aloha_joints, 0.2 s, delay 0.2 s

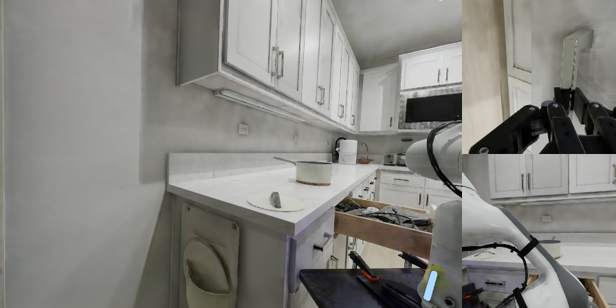R joints -86 44 18 -105 36 122 -51, 331 -462 -155, 54 49 -68, 51 46 73, 14. Camera -343 581 192, 99 -11 -4, -11 -99 4
[-1.507, 0.762, 0.310, -1.837, 0.629, 2.132, -0.888, 0.17]

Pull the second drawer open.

[-1.501, 0.766, 0.313, -1.839, 0.628, 2.136, -0.888, 0.36]
